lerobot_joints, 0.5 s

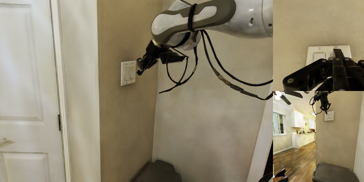R joints 2 -16 -5 -115 11 136 -20, 617 -2 529, 60 13 -79, -22 98 0, 0. Camera -43 476 663, 79 -55 -27, -57 -82 2
{"j1.pos": 2.3, "j2.pos": -15.5, "j3.pos": -4.7, "j4.pos": -115.4, "j5.pos": 11.0, "j6.pos": 135.8, "j7.pos": -19.6, "grip.pos": 0}

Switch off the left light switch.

{"j1.pos": 3.1, "j2.pos": -13.4, "j3.pos": -6.0, "j4.pos": -112.5, "j5.pos": 13.6, "j6.pos": 136.0, "j7.pos": -23.3, "grip.pos": 0}
